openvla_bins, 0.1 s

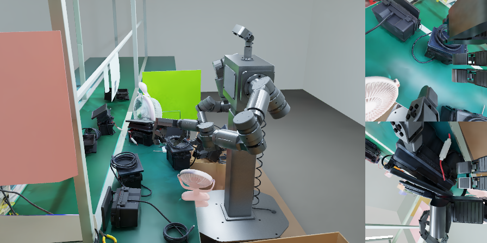R 53 143 1999, -92 31 -23, -32 -29 90, 80, tips -59 -48 147, -82 -139 145, -59 -160 143, -6 -90 64. L -69 103 1682, 1 97 26, -93 -9 37, 44, tips -57 83 128, -63 131 123, -41 159 128, -11 105 33. Camera 906, 0 -94 -34

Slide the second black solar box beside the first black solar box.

128 128 129 129 128 128 167 128 128 128 128 128 128 128 128 128 128 128 128 129 127 130 128 128 128 91 128 128 128 128 128 128 128 128 128 128 128 128
